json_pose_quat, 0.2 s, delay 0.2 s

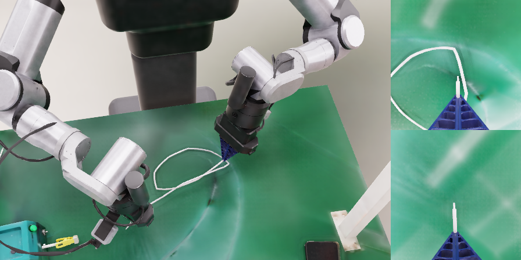R 392 -153 54, 0 0 -100, -70 -71 0, 2. L 281 94 71, 14 -21 -97, 83 55 0, 2. Camera 804 -78 1123, -50 9 -86, 17 99 0
{"right": {"position": [0.392, -0.153, 0.054], "rotation": [0.002, 0.924, -0.381, 0.000], "gripper": 0.002}, "left": {"position": [0.281, 0.094, 0.071], "rotation": [0.114, 0.469, 0.874, -0.061], "gripper": 0.002}}

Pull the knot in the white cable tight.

{"right": {"position": [0.377, -0.162, 0.064], "rotation": [-0.001, 0.898, -0.440, -0.002], "gripper": 0.000}, "left": {"position": [0.275, 0.135, 0.075], "rotation": [0.108, 0.553, 0.823, -0.075], "gripper": 0.000}}
